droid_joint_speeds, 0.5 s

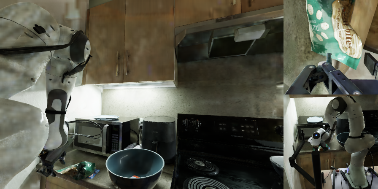R joints 20 25 21 -133 -106 156 38, 401 363 44, 51 9 -86, -84 -16 -51, 61. Camera -44 -309 423, 92 37 7, 37 -93 2

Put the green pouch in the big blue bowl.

[0.00, 0.01, 0.00, 0.01, -0.01, 0.00, 0.01, 0.31]
